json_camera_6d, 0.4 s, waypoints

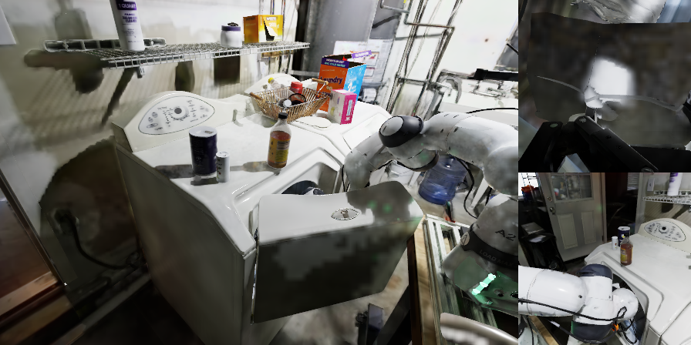R 12 303 1054, -61 64 46, 70 71 -5, 69. Camera 435, 5 -85 -53
{"arm": {"position": [0.012, 0.303, 1.054], "rotation": [0.360, -0.297, 0.884, 0.701, 0.711, -0.047], "gripper": 0.069}}

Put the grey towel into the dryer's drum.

{"arm": {"position": [-0.001, 0.313, 1.131], "rotation": [0.341, -0.602, 0.722, 0.834, 0.548, 0.063], "gripper": 0.030}}
